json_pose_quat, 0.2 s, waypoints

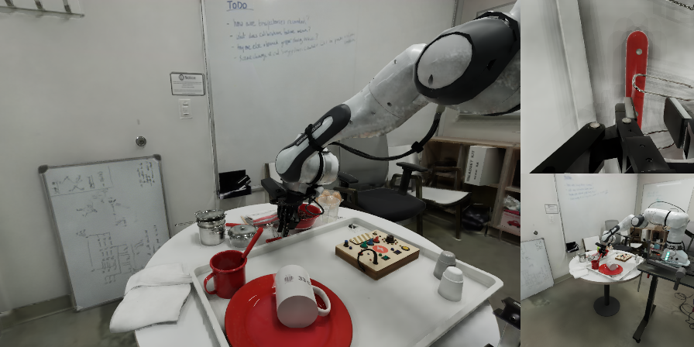R 784 47 28, 15 21 -97, 98 -17 11, 26. Camera 127 485 445, 85 -46 -26, -48 -87 -3
{"arm": {"position": [0.784, 0.047, 0.028], "rotation": [0.032, -0.755, -0.643, -0.124], "gripper": 0.026}}

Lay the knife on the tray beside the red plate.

{"arm": {"position": [0.777, 0.046, 0.024], "rotation": [0.037, -0.756, -0.642, -0.123]}}
